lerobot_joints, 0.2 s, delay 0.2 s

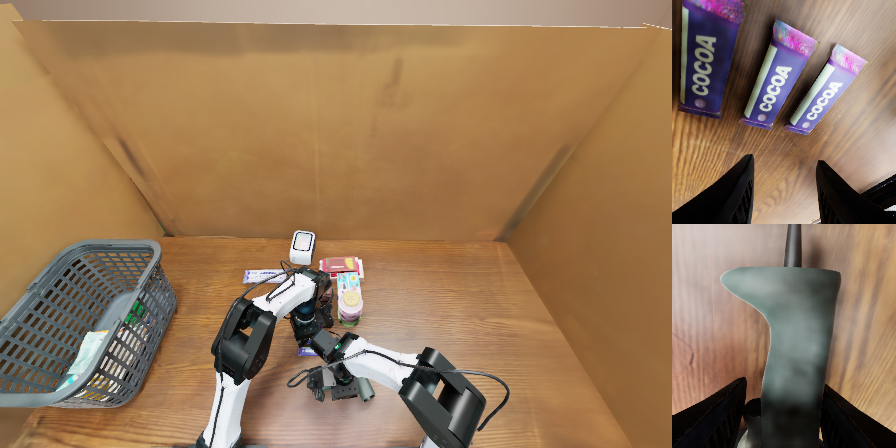R joints 50 99 54 -47 -1 -49, 175 -38 29, -1 1 -100, 99 14 -1, 49. L joints -28 123 93 -76 -3 37, 297 92 60, -23 19 -96, -89 -44 12, 39. Camera -45 -14 913, 71 0 -71, 1 -100 1
{"right_j1.pos": 49.7, "right_j2.pos": 98.8, "right_j3.pos": 53.6, "right_j4.pos": -46.7, "right_j5.pos": -1.4, "right_j6.pos": -49.5, "right_grip.pos": 50, "left_j1.pos": -28.0, "left_j2.pos": 123.5, "left_j3.pos": 92.9, "left_j4.pos": -76.5, "left_j5.pos": -2.7, "left_j6.pos": 36.7, "left_grip.pos": 39}

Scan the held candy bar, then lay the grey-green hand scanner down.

{"right_j1.pos": 49.9, "right_j2.pos": 98.9, "right_j3.pos": 53.3, "right_j4.pos": -46.1, "right_j5.pos": -0.7, "right_j6.pos": -49.9, "right_grip.pos": 42, "left_j1.pos": -28.0, "left_j2.pos": 123.5, "left_j3.pos": 92.9, "left_j4.pos": -76.5, "left_j5.pos": -2.7, "left_j6.pos": 36.7, "left_grip.pos": 39}
